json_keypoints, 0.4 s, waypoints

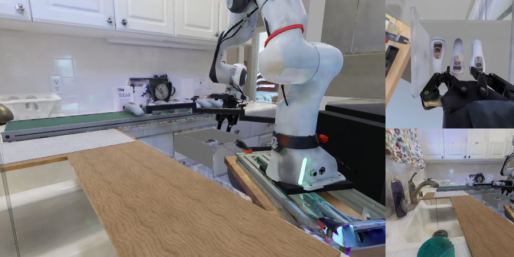R 44 -544 -40, 27 14 -95, 45 -89 0, 68. Camera 400 591 237, -16 -96 -22, -99 17 0
{"arm": {"points": [11.5, -561.1, 74.1, 24.5, -504.8, -39.9, 64.2, -583.5, -40.2]}}

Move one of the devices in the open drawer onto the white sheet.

{"arm": {"points": [49.8, -543.6, 47.7, 52.9, -488.5, -69.2, 94.4, -575.5, -69.4]}}
